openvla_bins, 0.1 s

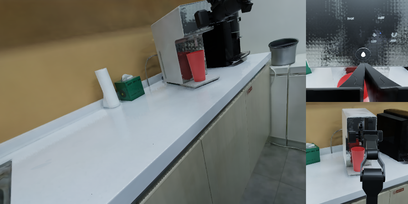R 227 -345 674, -34 -4 94, 88 -35 31, 0. Camera 246, -26 -91 -32

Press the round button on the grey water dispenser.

133 131 116 128 128 128 121
